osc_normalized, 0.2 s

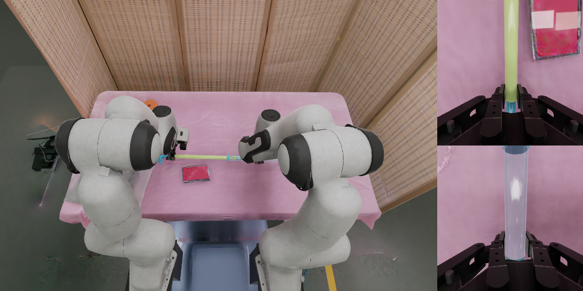R 433 -174 58, -1 0 -100, -100 -1 1, 26. L 430 225 53, -2 1 -100, -100 -1 2, 17. Camera -147 2 1131, 51 1 -86, 4 -100 2

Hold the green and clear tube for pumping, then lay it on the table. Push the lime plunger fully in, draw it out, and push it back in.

[-0.003, -0.001, 0.002, 0.000, 0.000, 0.000, 1.00, 0.003, -0.173, -0.002, 0.000, 0.000, 0.000, 1.00]
